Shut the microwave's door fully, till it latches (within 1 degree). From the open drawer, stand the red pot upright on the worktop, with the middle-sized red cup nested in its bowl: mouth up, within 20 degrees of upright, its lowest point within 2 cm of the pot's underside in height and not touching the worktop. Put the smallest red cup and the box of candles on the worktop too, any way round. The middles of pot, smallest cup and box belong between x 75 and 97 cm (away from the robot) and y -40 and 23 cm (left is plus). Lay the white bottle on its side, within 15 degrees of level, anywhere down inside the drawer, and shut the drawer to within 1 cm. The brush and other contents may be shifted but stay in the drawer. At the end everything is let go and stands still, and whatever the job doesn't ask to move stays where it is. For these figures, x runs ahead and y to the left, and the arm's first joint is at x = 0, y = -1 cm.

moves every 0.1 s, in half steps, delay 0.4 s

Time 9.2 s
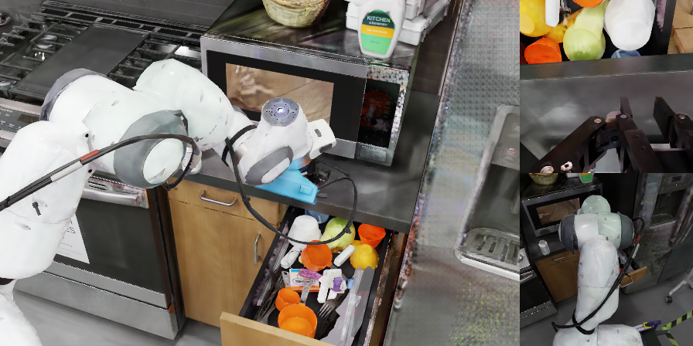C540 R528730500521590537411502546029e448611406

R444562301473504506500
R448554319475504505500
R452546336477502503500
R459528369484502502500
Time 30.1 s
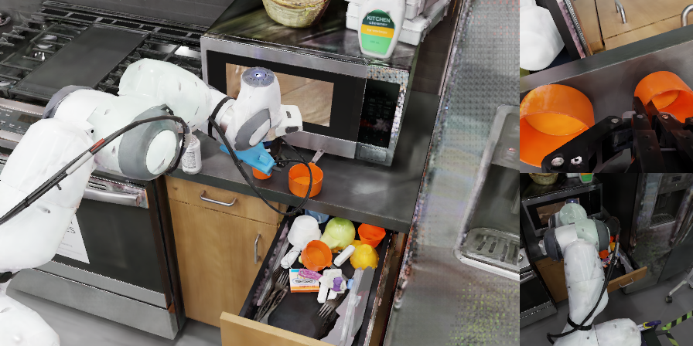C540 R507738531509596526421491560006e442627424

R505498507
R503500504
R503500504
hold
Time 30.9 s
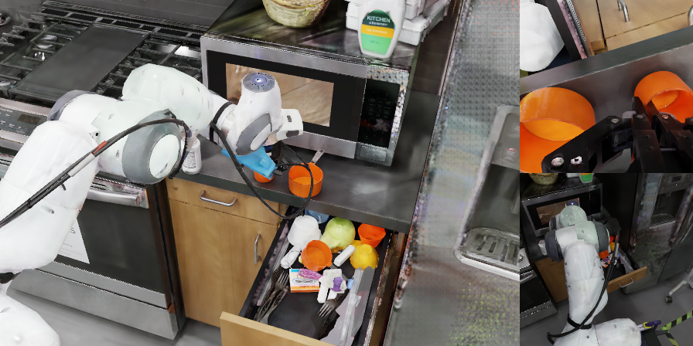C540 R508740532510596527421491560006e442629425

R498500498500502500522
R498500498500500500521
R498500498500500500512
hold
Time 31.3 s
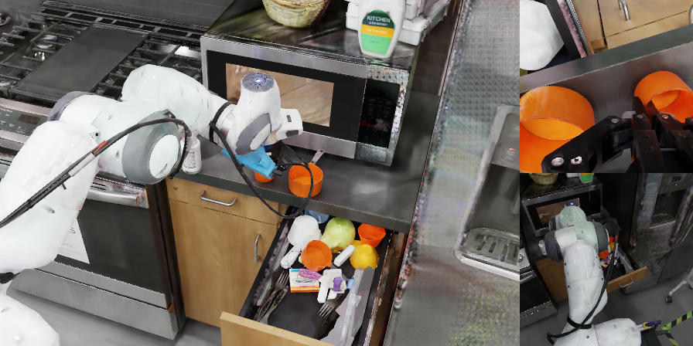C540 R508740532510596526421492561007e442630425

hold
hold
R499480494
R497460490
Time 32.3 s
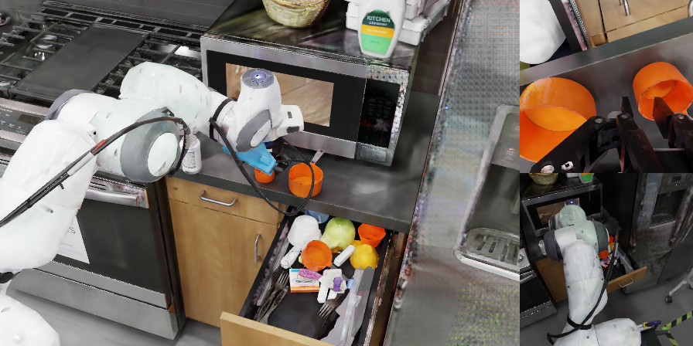C540 R509736533511596527421492561028e442627424

R533524333520476517500
R547536345524474517500
R562546367526474516500
R576552389526476516500
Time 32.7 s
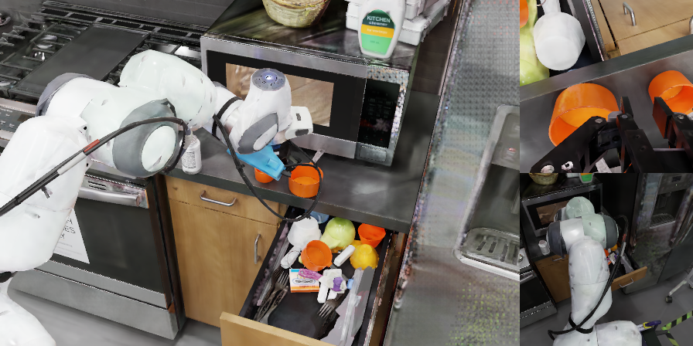C540 R512731519506595530420487558028e445617415

R570550417524478513500
R562548442522480513500
R548532472521484511500
R537518493519486509500
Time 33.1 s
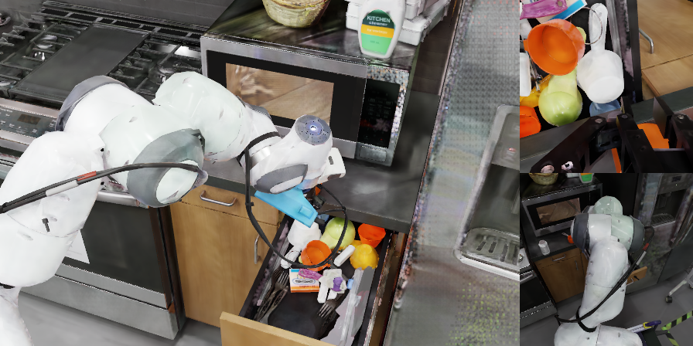C540 R524739492493592539416474547028e457615399

R520504513515490506500
R509492521514492504500
R501488524512494502500
R497484522510496501500
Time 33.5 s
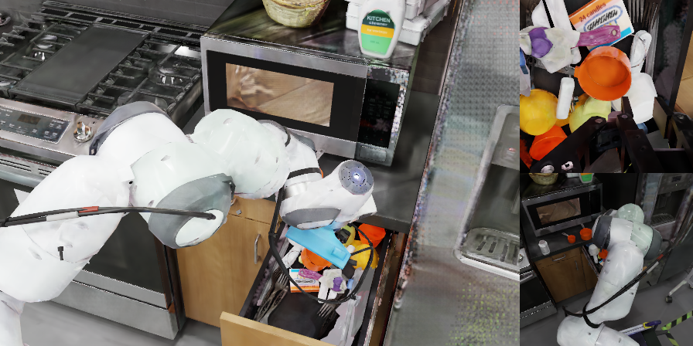C540 R532746480486589543415467541028e466620392

R498486518510496501500
R500486514510496501500
R501488510508496501500
R501492504506498503500
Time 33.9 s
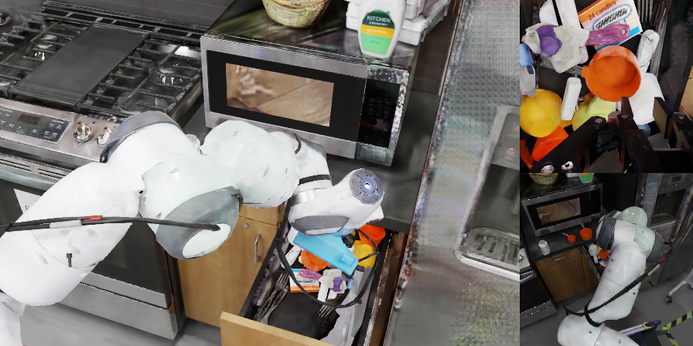C540 R534748480485588545414466539028e468623390

hold
hold
hold
hold
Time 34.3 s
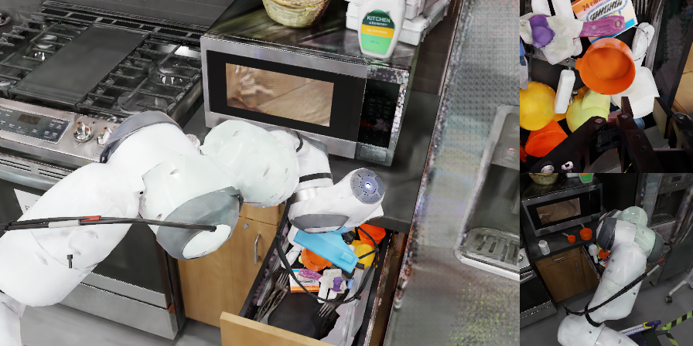C540 R534746482484587547414464536028e468623390

hold
hold
hold
hold
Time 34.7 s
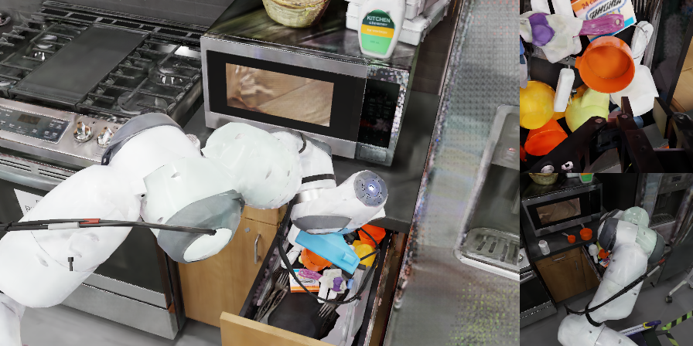C540 R534746482483586548414463536028e469624389

R499512506498508500500
R498522512496516501500
R495544524494530503500
R495560534490542503500
R495566534488546502500
R494562527488544502500
R499550522490532501500
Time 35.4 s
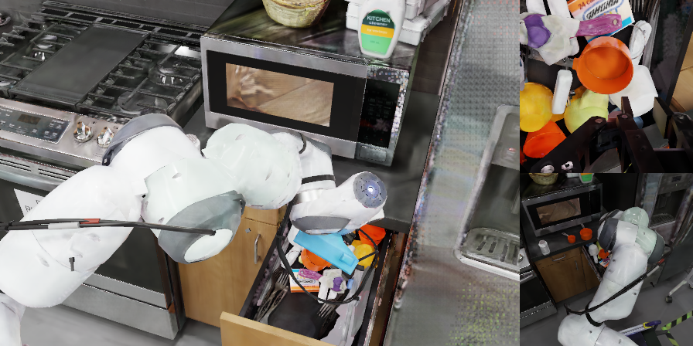C540 R533747483483585549417461539028e469625391

R502540514492522499500
R507536511494514497500
R507536509496512497500
R505536509497510496500
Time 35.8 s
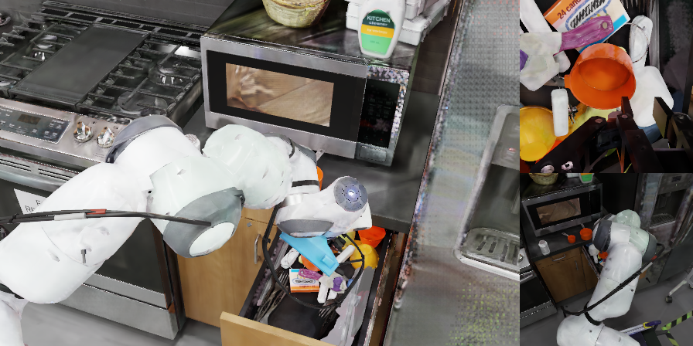C540 R531756488489587548425461554028e469628396

R501536508497508496500
R501526506497508496500
R503516504499506496500
R508508503499506496500
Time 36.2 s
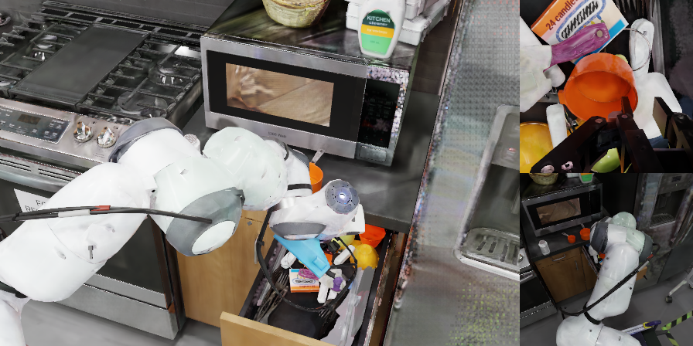C540 R530761490490587548428461558028e469631399

R510502503499506496500
R510502503499506496500
R508502503499506496500
R504502503498506498500
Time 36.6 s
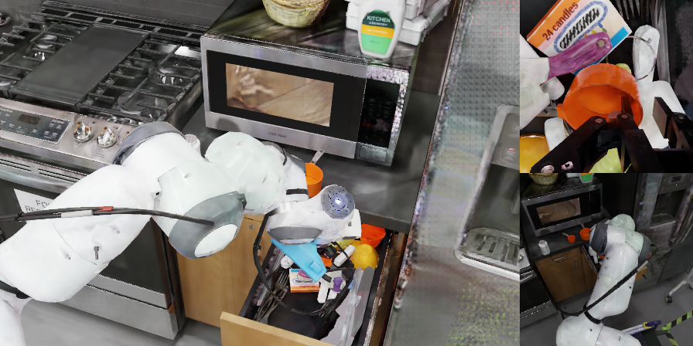C540 R529764490491588547429461558028e469634400

hold
hold
hold
R501502496
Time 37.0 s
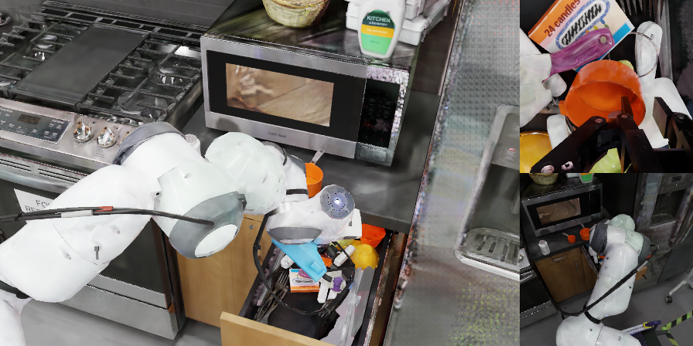C540 R530764491493588548429462559028e469634400

R501500496
hold
hold
hold
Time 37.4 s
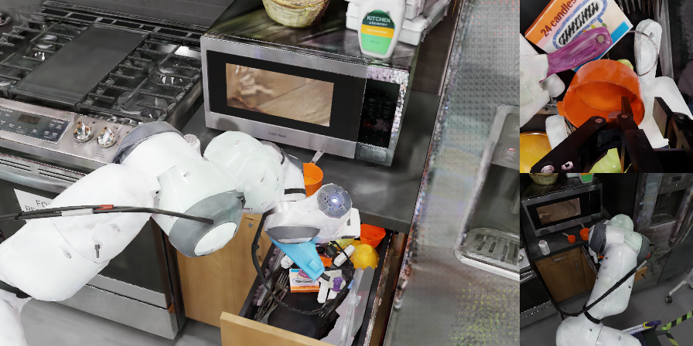C540 R530765491494588547430463561028e469634400

hold
R498498500500498500481
R498498500500498500481
R498498500500498500485
R498498500500498500495
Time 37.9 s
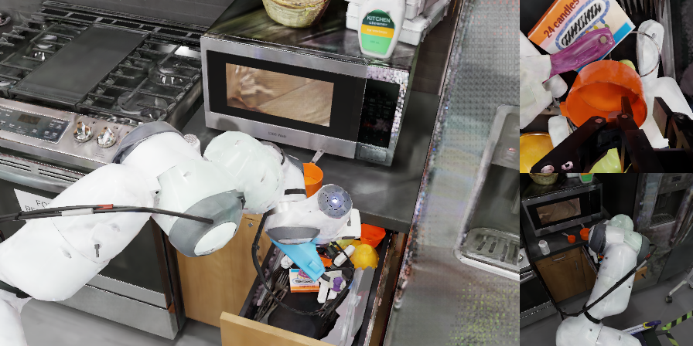C540 R530765491494588547430463561028e469634401

hold
hold
R500498500500498500490
R500498500500498500490
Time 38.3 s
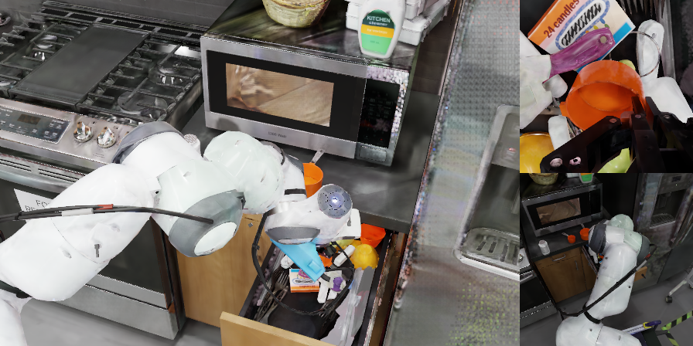C540 R530765491494588547430463561009e469634401

R500498500500498500493
R500498500500498500494
R500498500500498500495
R500498500500498500495
R487488506500490500495
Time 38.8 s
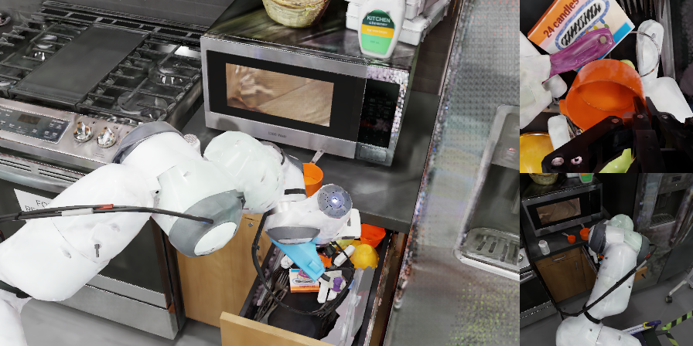C540 R530765491494588547430463561006e469634401

R474480515500482500495
R467466520498478498495
R465458521499476496495
R474434515496486487495
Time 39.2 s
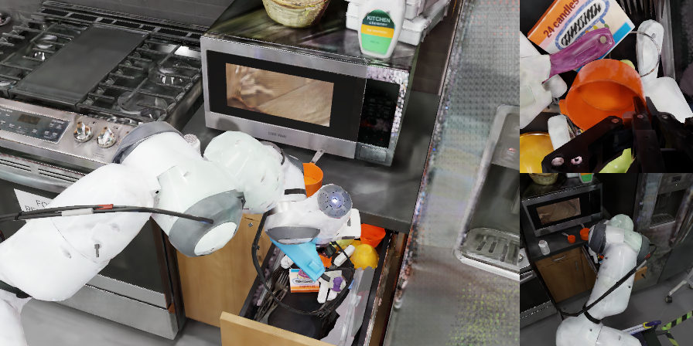C540 R530765491494588547430463561005e468634401

R481416506493494481495
R484396498490502472495
R487380492486508466495
R479370503483514459495
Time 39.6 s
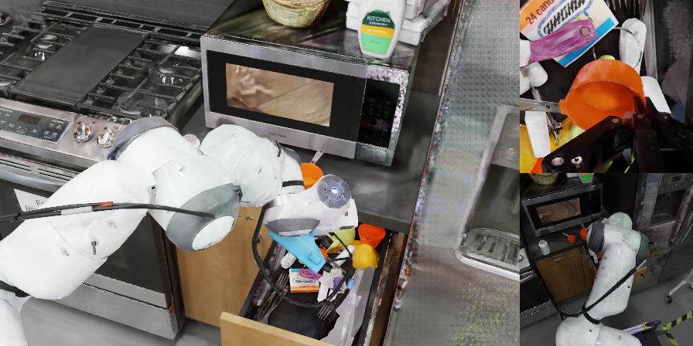C540 R527761494491588546424464554005e467631401

R474364515484516455495
R466364542484518451495
R463368564485520449495
R471398583489516460495
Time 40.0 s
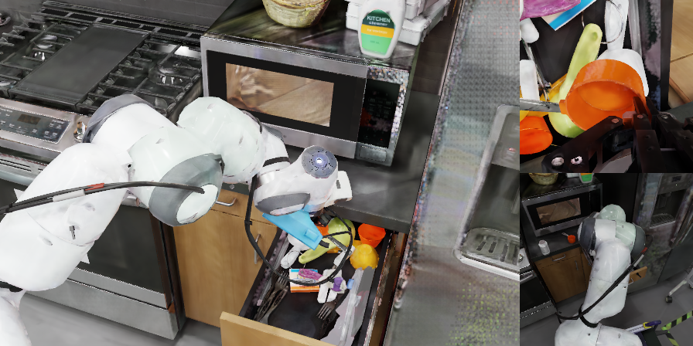C540 R526744498504590543419478554005e456620405

R483428597494512473495
R504468603498508486495
R528496605499506494495
R542524594499506496495
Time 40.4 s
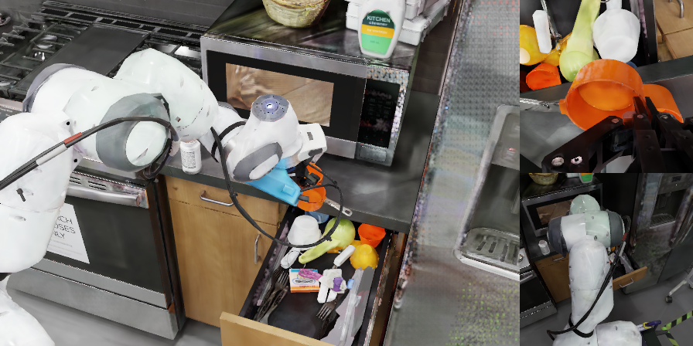C540 R523726507525590535419500559005e441610412

R543542585499504496495
R536556563
R528560548
R522548531
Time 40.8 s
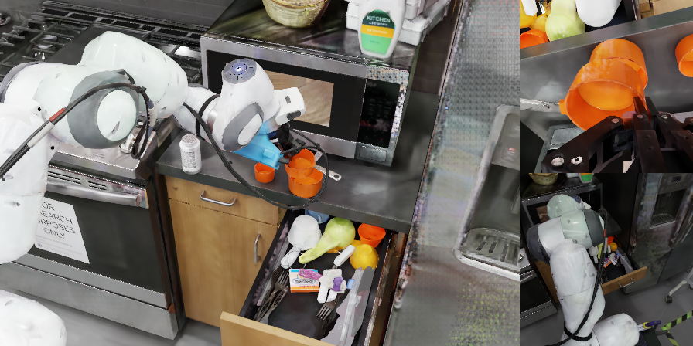C540 R519716521533588533421506561005e431611419

R518534519
R515522510
R513514506
R512514504
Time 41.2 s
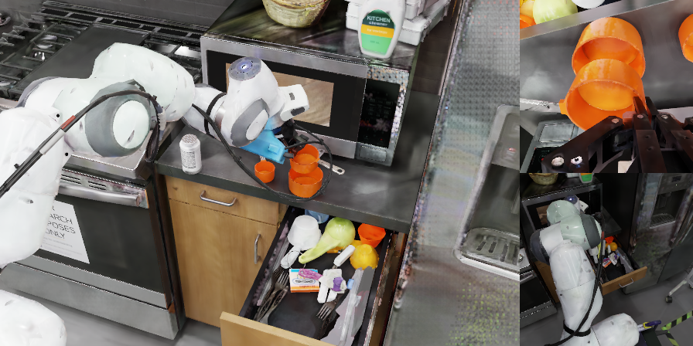C540 R522721530534588533421507561005e433620425

R510514503
R508516501
R506512503
R502508502
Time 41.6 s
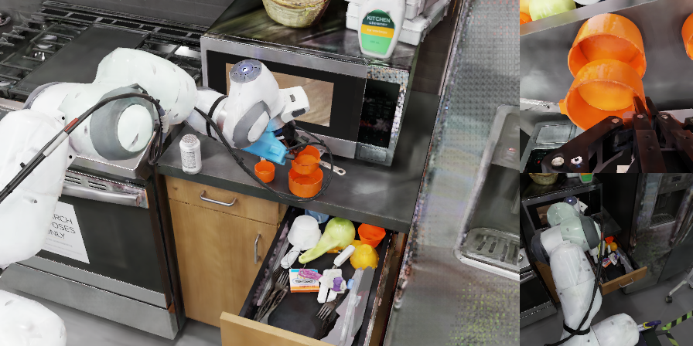C540 R523722531534588533421508561005e433623426

R499502504
R497498504
R496496501
R496498499
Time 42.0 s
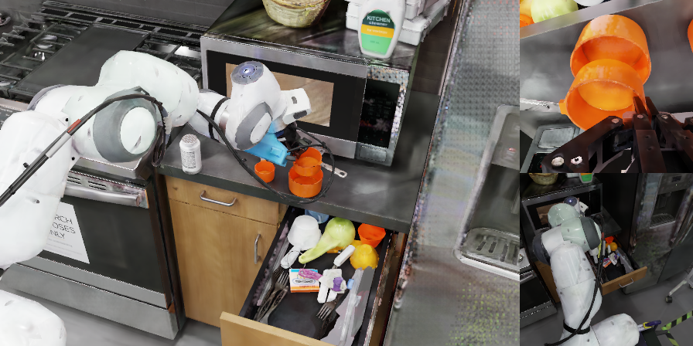C540 R525724531535588532422508562005e434624427

hold
R498498498
R499498496
R499498496
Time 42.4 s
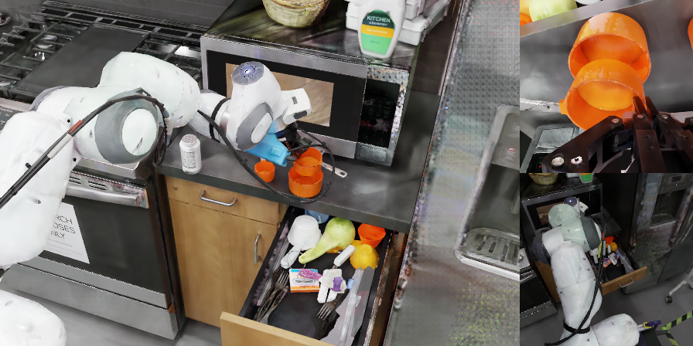C540 R525724532535588532422508563005e435625427

R498498498
R496498497
R496498497
R496498497
R498498498
R498498498
R498498498
R498498498
R499500496
R499500496
R499502496
R499502496
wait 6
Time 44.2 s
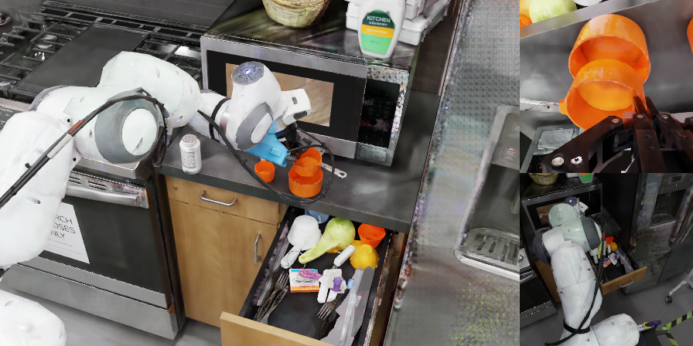C540 R524724531535588532422508563005e435625427

R500510502
R502522500
R502530500
R504536501
R508538503
R509540507
R511530510
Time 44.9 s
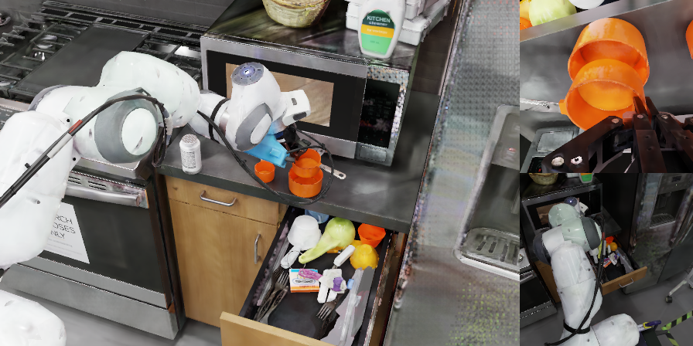C540 R524725531534589532422507563005e435624427

R511522510
R513514512
R513508512
R513506512
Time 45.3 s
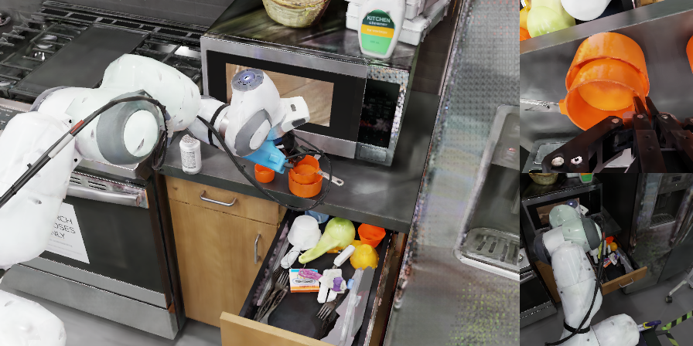C540 R523730530533589531422507563005e435625427

R513506512
R511508512
R509508509
R507504509
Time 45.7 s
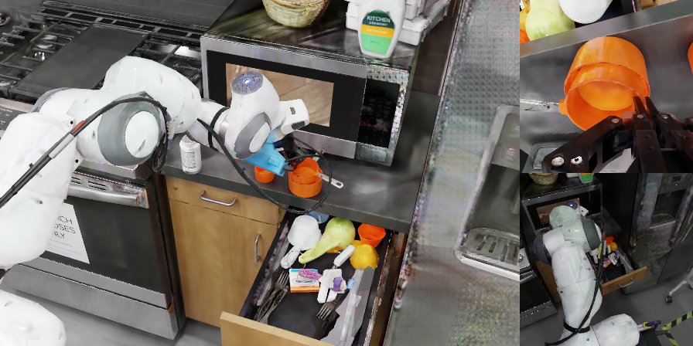C540 R523731530533589531422507562005e435626428

R505500509
R503498506
R501498504
hold
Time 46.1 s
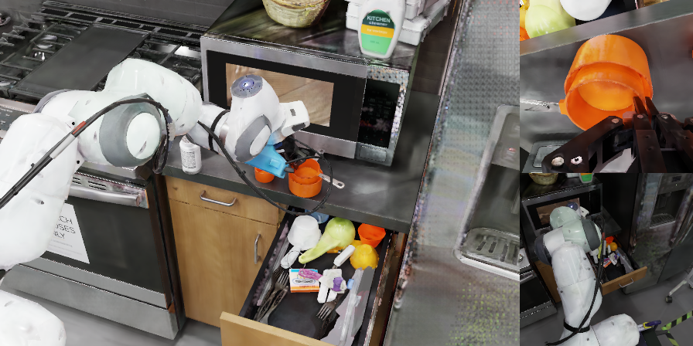C540 R524732530535588532422508562005e435627428

hold
hold
hold
hold
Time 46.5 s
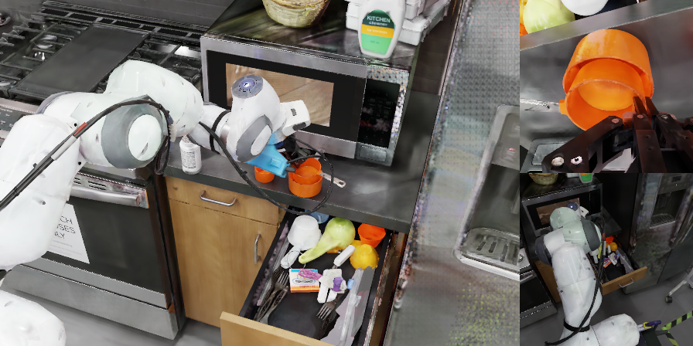C540 R525732531535588532422508562005e436628428

hold
hold
hold
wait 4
R498500498498502502520
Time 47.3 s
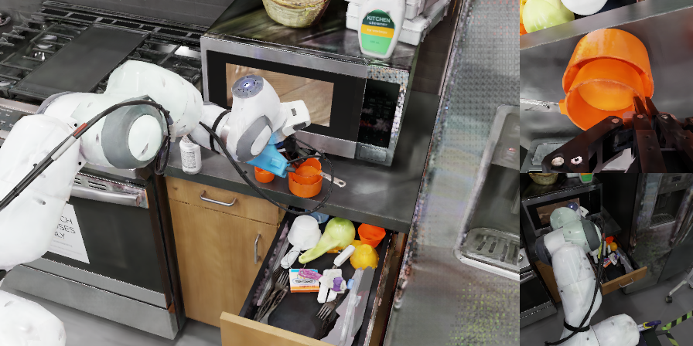C540 R525732531535588533422508562005e436628428

R498498498498502502520
R500496500500500500519
R500496500500500500510
hold
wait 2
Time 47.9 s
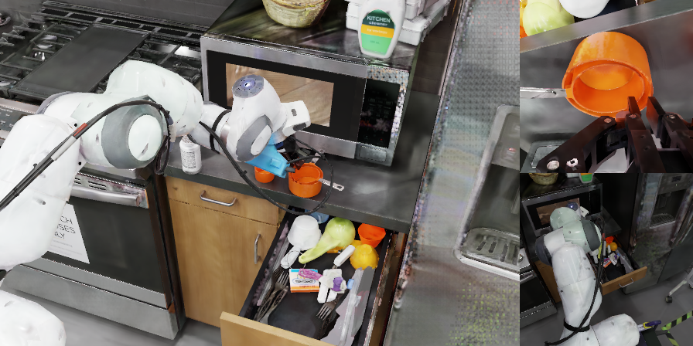C540 R524732531534588532422508562020e436628428

R499478490500502500516
R496460481500502500516
R496452471500504502513
R491452458497506504500
R490464438497520510500
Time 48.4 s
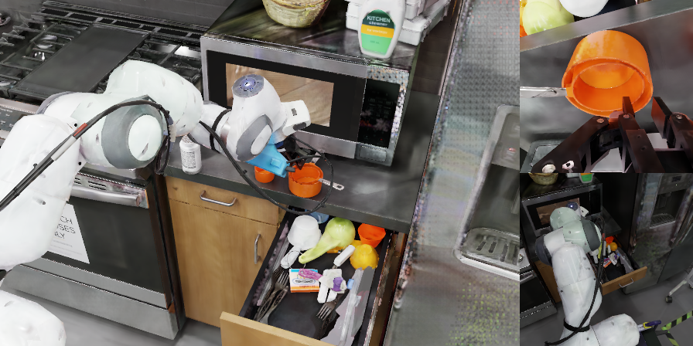C540 R524732531534588532422508562028e436628428

R488474422496532514500
R490490394495548520500
R489502373495560525500
R491516372497560526500
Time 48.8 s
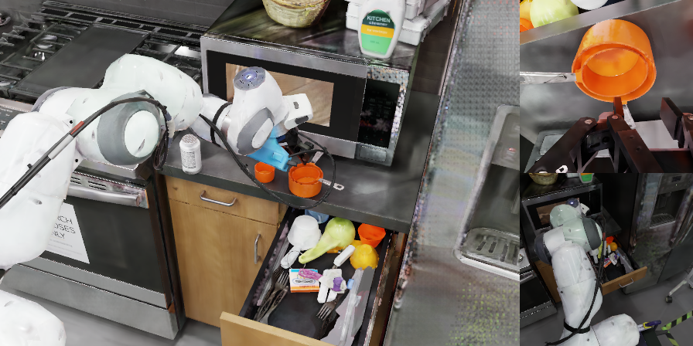C540 R525726530535588532423507564042e435624427

R492522380497558524500
R493524404498548518500
R490522426498540514500
R491528432498544516500
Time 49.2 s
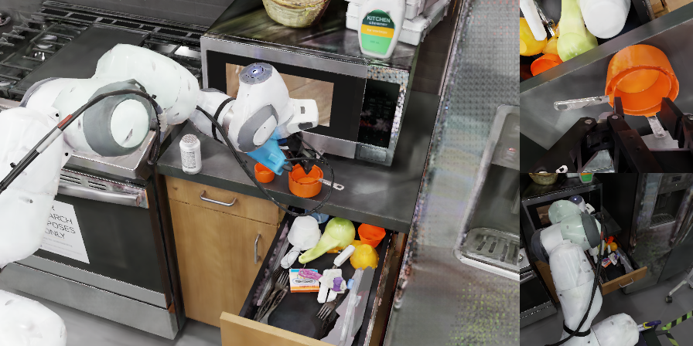C540 R527725517532592523438502578042e433619424

R494536428497552520500
R504554412497564524500
R515572401496574528500
R524590394494578527500
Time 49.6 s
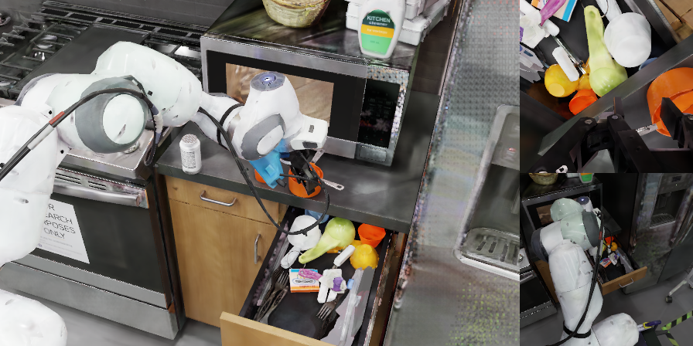C540 R528729503526595515459497591042e433616422

R533602391494582529500
R535598404495574525500
R537588420495568522500
R532566446496552516500
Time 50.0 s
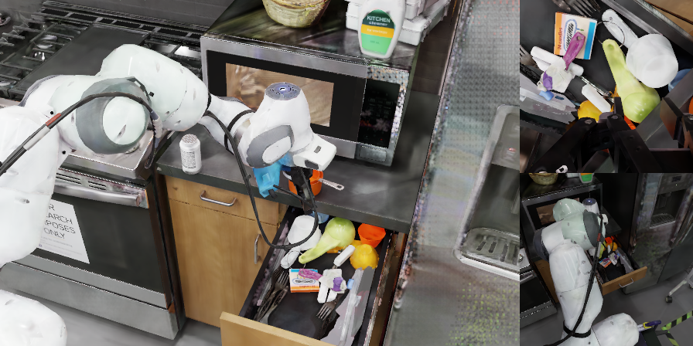C540 R528735492516598507485495599042e435617422

R523550465496542512500
R516530486497526506500
R510516497498518502500
R508508503498512500500
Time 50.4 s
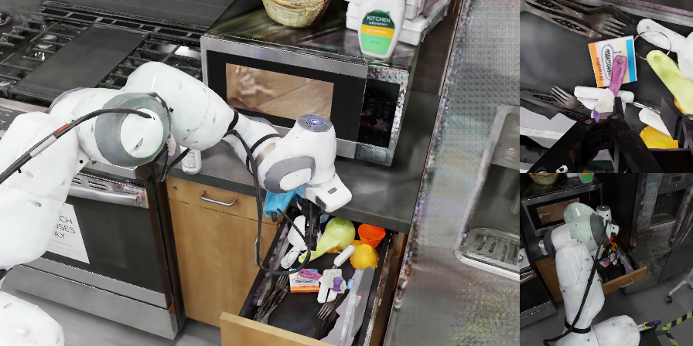C540 R531749476503600501520498598042e441623422

R506506503498510500500
R506506501498508500500
R506508499498508500500
R506508497498506500500
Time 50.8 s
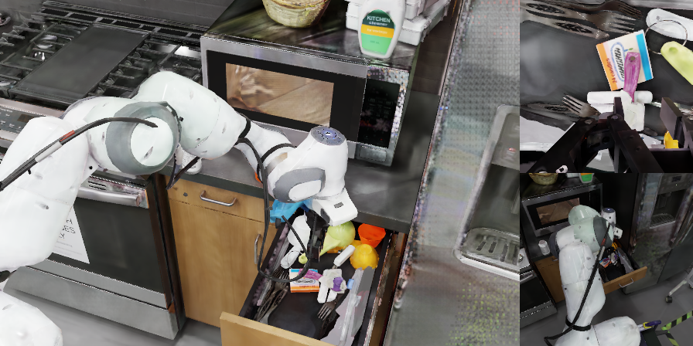C540 R533753473499600500531500595042e444626422

R506506497
R504504497
R504500497
hold
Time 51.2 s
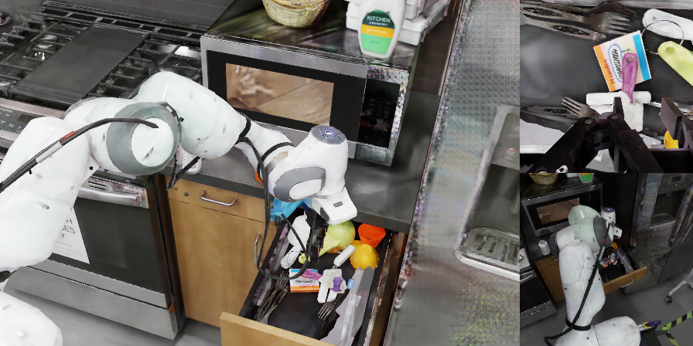C540 R533753473499600500534500594042e444627422

hold
hold
hold
hold
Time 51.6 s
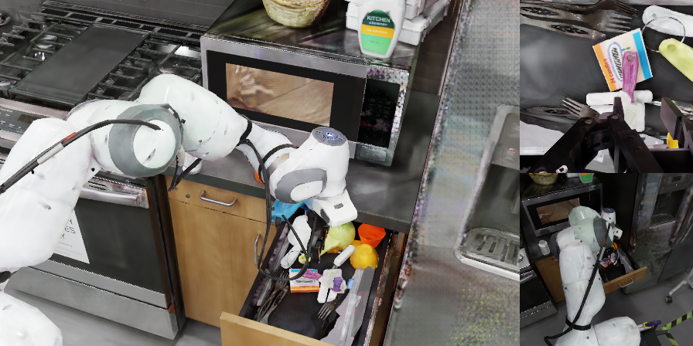C540 R533754473499600500535500594042e445628423

R494518499
R490538503
R485564506498496498500
R482584512
R490584515
R496574514
R504560513
R508550513504500497500
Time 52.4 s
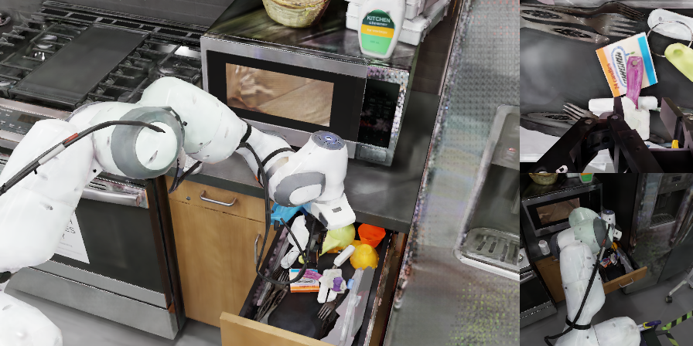C540 R532758473498600499534502594042e445630423

R507544511506500497500
R505540509506502497500
R505530509506502497500
R505518509506500497500
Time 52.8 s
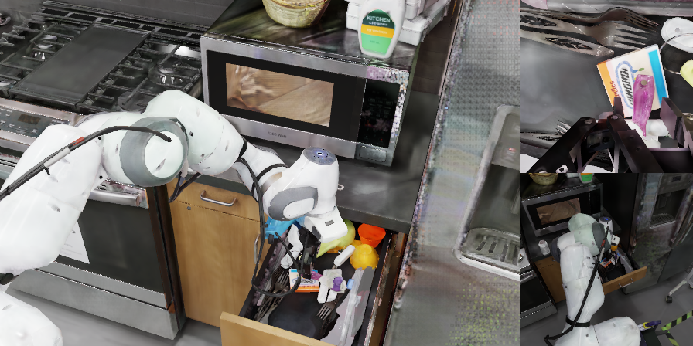C540 R529769473498600496533504594042e446636426

R505510511506500497500
R504504513508500497500
R504504513508500497500
R505504511506500497500
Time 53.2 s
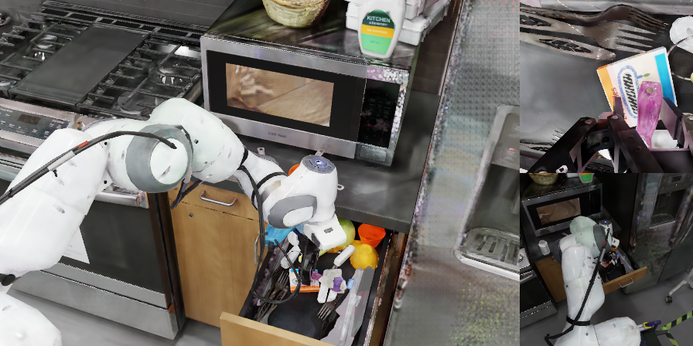C540 R529774472499600496533504594042e447639426

R503504506
R502504502
hold
hold
